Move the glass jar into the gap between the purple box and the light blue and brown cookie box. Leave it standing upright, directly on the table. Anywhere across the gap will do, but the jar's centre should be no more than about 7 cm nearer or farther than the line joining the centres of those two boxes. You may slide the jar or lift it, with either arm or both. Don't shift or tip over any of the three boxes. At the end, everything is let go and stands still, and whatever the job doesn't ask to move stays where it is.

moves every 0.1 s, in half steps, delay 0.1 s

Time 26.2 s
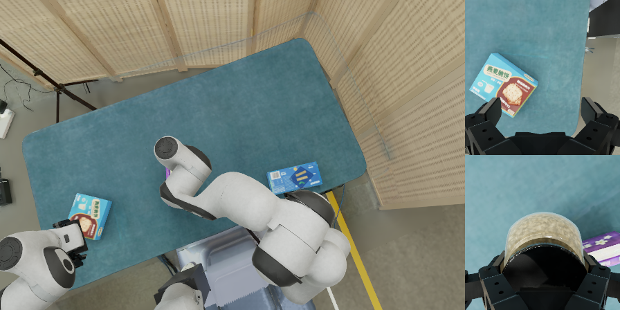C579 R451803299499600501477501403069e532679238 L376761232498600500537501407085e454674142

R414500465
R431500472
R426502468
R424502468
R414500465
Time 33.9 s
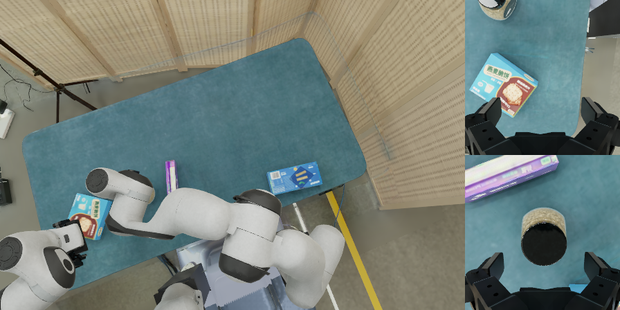C579 R406801276500600500476500403085e510693239 L376761232498600500537501407085e454674142

hold
hold
hold
hold
hold
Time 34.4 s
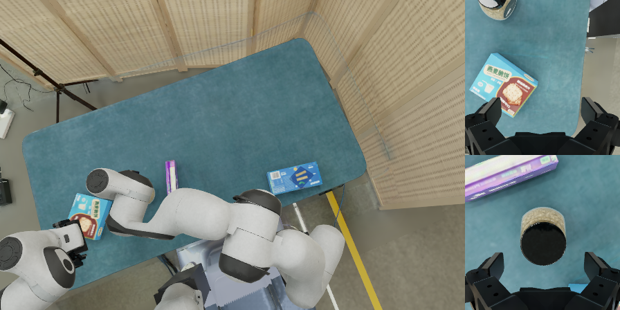C579 R406801276500600500476500403085e510693239 L376761232498600500537501407085e454674142

hold
hold
hold
hold
hold
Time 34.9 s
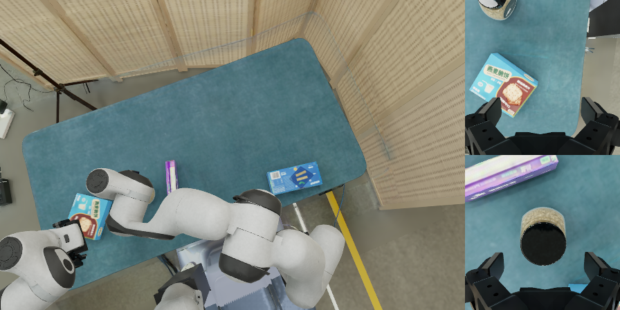C579 R406801276500600500476500403085e510693239 L376761232498600500537501407085e454674142

hold
hold
hold
hold
hold
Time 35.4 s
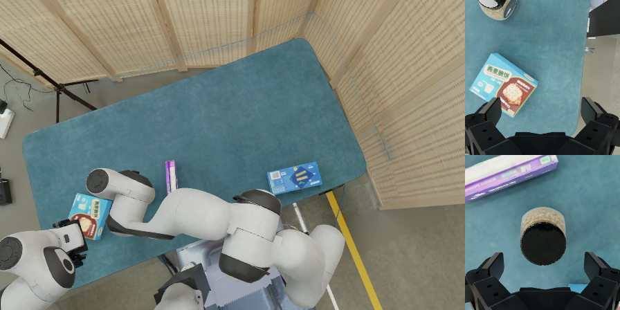C579 R406801276500600500476500403085e510693239 L376761232498600500537501407085e454674142

done
